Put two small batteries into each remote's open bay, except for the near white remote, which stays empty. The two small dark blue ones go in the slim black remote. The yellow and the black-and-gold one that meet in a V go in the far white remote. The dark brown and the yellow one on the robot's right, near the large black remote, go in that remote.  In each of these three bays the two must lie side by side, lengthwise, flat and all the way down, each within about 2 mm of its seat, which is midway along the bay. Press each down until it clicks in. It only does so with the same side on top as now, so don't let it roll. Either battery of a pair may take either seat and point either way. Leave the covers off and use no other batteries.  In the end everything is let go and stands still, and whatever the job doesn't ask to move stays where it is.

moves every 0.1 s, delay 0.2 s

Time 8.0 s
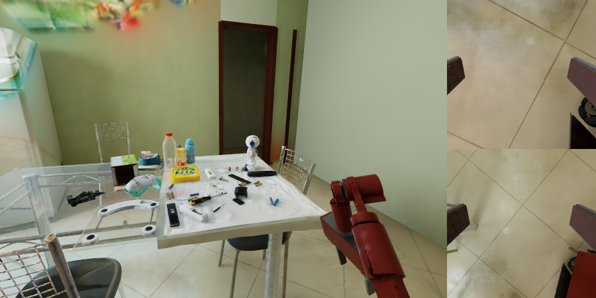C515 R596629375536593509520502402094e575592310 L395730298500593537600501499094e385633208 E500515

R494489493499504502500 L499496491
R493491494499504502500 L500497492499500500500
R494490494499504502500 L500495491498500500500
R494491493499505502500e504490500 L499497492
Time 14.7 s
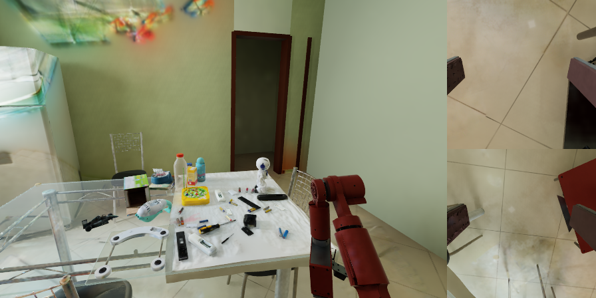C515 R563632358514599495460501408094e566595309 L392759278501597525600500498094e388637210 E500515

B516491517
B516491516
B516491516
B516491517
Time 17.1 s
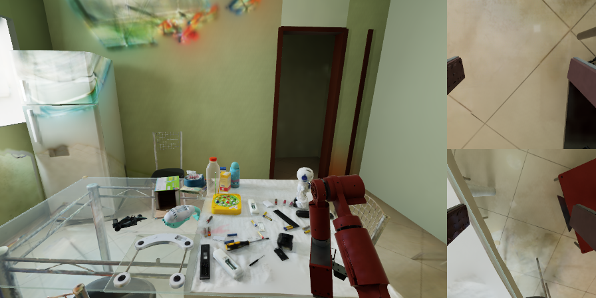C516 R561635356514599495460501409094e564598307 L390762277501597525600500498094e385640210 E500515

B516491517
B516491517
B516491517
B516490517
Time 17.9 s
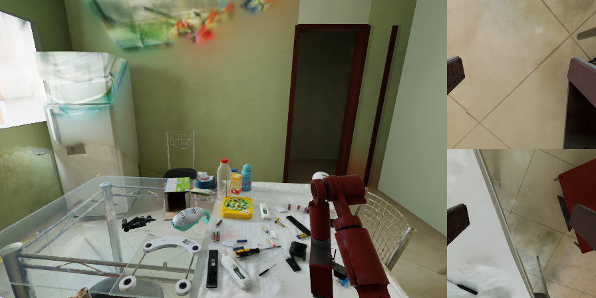C515 R567636358514599495459501409094e570598309 L396762280501597525600500497094e391640212 E500515

B516491516
B516491517
B516491517
B516491517
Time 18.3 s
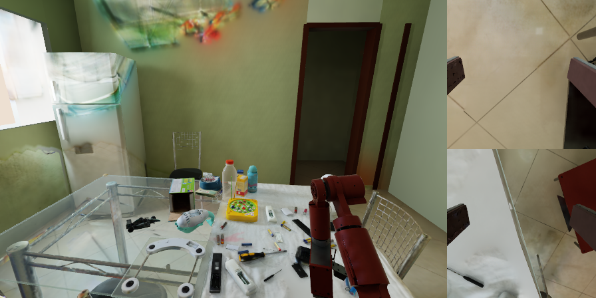C515 R560628357514599495460501408094e563591308 L389755277501597525600500498094e384633210 E500515

B516491517
B516491517
B516491517
B516491517
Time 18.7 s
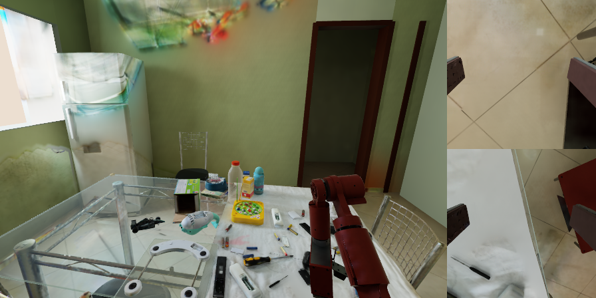C516 R566634355514599495457501409094e568597306 L393761280501597525600500495094e387639213 E500515

B516490516
B516490516
B516490516
B516491517
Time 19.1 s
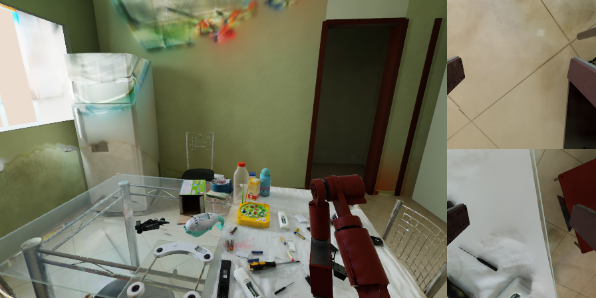C515 R564631359514599495461501408094e568594310 L395758277500597525600500500094e391636209 E500515

B516491517
B516491517
B516491517
B516491517
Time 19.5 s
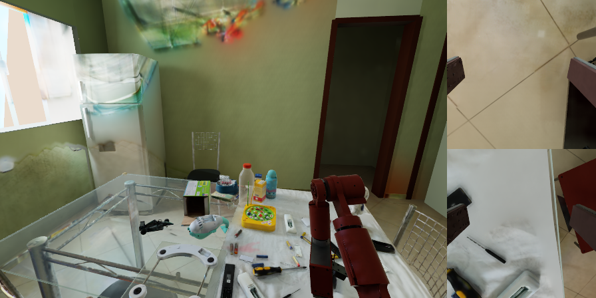C515 R565631358514599495460501408094e569594309 L394758278501597525600500498094e390636210 E500515

B516491517
B516491517
B516491517
B516491517
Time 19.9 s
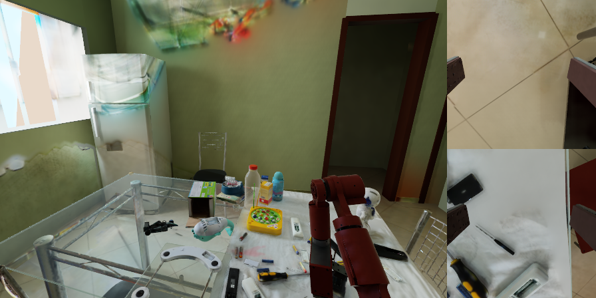C515 R567632357514599495460501408094e570595308 L396759277501597525600500498094e391637210 E500515

B516491516
B516491516
B516491517
B517492517
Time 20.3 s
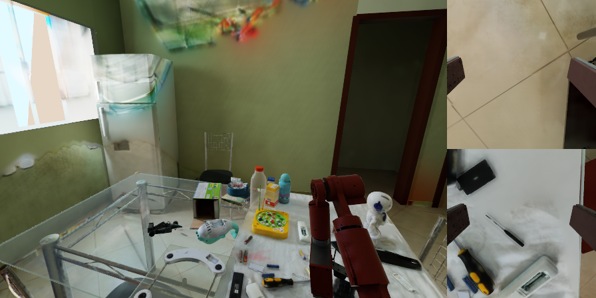C514 R563629357514599495459501409094e566592308 L391756279501597525600500497094e386634212 E500515

B517492517
B517492517
B517492517
B517492516
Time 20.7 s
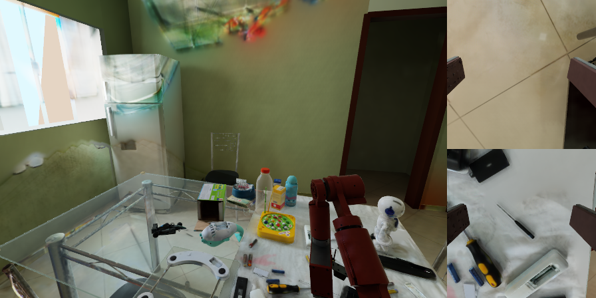C515 R568632361514599495460501409094e571595312 L397759282501597525600500498094e392636214 E500515

B517493516
B517493517
B517493517
B517492517
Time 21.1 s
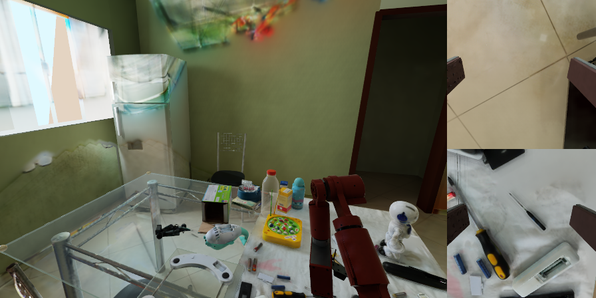C516 R563633358514599495460501408094e567596309 L392760278501597525600500498094e388638210 E500515

B517492517
B517492517
B517492517
B517493516
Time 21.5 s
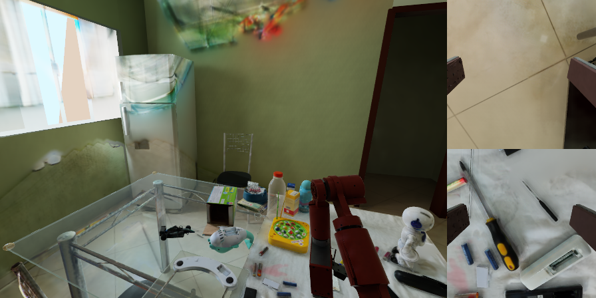C516 R564633357514599495460501408094e568595308 L394759277501597525600500498094e389637209 E500515

B517493517
B517493516
B516492517
B516492517
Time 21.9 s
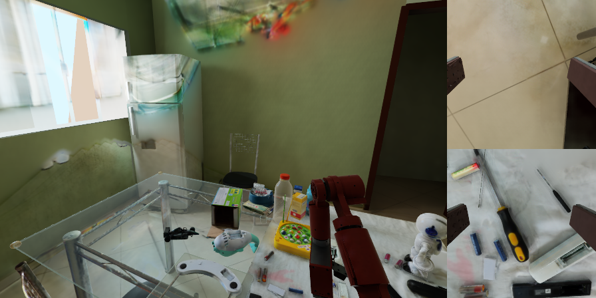C514 R563628356514599495459501409094e566591307 L392755278501597525600500497094e387633211 E500515

B517492517
B517492517
B517492517
B517492517
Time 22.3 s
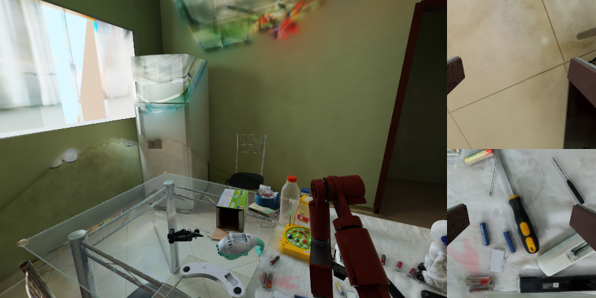C515 R562631356514599495460501408094e566594307 L391758277501597525600500498094e386636210 E500515

B517492517
B517493516
B517493516
B517493517
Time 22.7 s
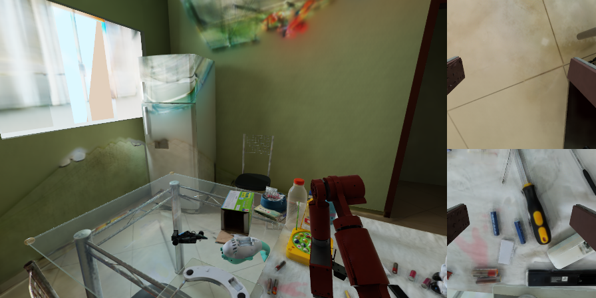C515 R564630355514599495460501408094e567593307 L393757276501597525600500498094e388635208 E500515

B517492517
B517492517
B512494512
B508496507
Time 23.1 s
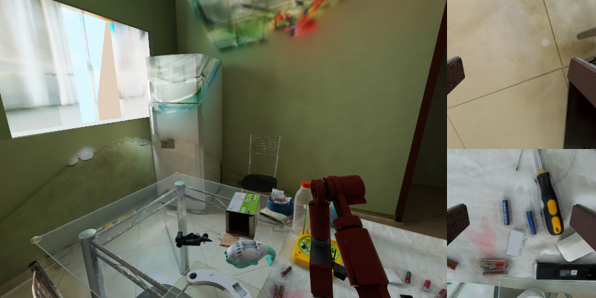C515 R563631358514599495460501408094e567594309 L393758278501597525600500498094e388636211 E500515

hold
hold
hold
hold
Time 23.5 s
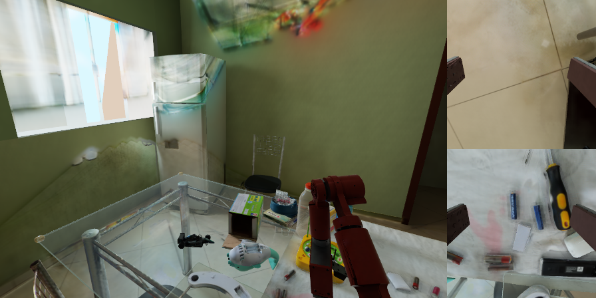C515 R565630359514599495459501409094e568593310 L393757281501597525600500497094e388635214 E499516

E271647
E271647
E318600
E388530
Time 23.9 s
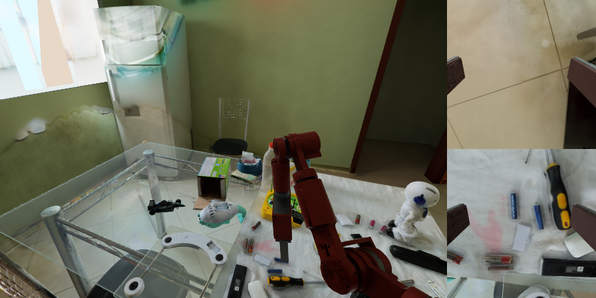C524 R547628363515599497474501403094e557591315 L389755259497597525599500513094e395633191 E486527

E460503
E493500
hold
hold
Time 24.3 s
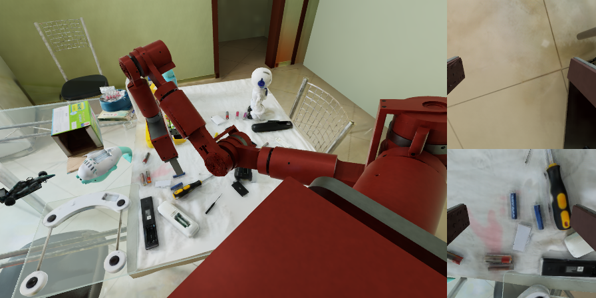C545 R462626363513599506537501407094e499589331 L398753186483597518572500570094e442631135 E454545

R498504500500501500460
R496509500500501500460
R496509500500501500460
R496508500500501500460
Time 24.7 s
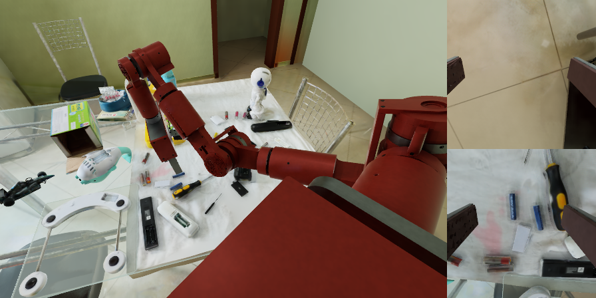C545 R461627363514599506536501407069e498589331 L398753186483597518572500570094e442631135 E454545

R498504500500500500472
R499503500499500500489e503501507
R498506500e504502507
R498506501
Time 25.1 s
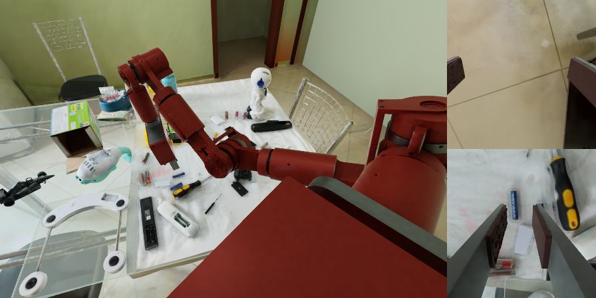C545 R460631363514599505535500406021e499590331 L398753186483597518572500570094e442631135 E454545

R498505500
R498505499
R498504499
R498503500
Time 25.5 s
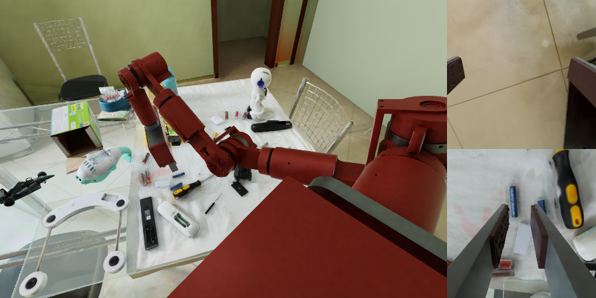C545 R459633363514599505535500406019e499591332 L398753186483597518572500570094e442631135 E454545

R499503500
R499504500e503502506
R498504500e503501507
R499503500
